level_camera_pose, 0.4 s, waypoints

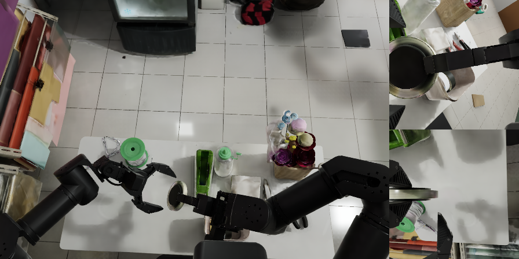R -54 1040 223, -56 76 32, -79 -61 9, 22. L -93 1062 244, 78 61 -13, -39 31 -87, 108. Camera 1262, -1 91 41, 100 2 0
R486760306444576532421439509022 L477765311578561487461531413108

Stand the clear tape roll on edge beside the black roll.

R506757300455587518411455493008 L474763312578562488462532413108
